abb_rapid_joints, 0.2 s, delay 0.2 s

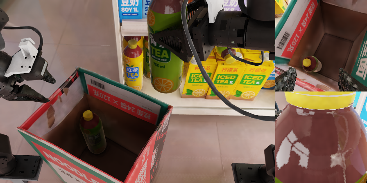R joints 81 86 125 -59 19 7, 106 -55 631, 44 83 -33, 88 -47 0, 68. L joints -62 61 94 -83 17 29, 64 207 478, 4 -66 -75, -99 8 -12, 51. Camera -267 -15 925, 60 2 -80, 4 -100 0
T_ROB_R: MoveAbsJ [81.4,86.5,125.4,-59.2,18.5,6.7], vmax, fine, tool0;
T_ROB_R: g_MoveTo 68.3;
T_ROB_L: MoveAbsJ [-61.6,61.4,94.1,-83.4,16.5,29.3], vmax, fine, tool0;
T_ROB_L: g_MoveTo 50.8;

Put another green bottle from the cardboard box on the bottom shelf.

T_ROB_R: MoveAbsJ [74.5,76.8,105.6,-44.4,17.2,0.3], vmax, fine, tool0;
T_ROB_R: g_MoveTo 27.1;
T_ROB_L: MoveAbsJ [-66.5,65.4,94.5,-84.8,8.8,29.5], vmax, fine, tool0;
T_ROB_L: g_MoveTo 51.2;
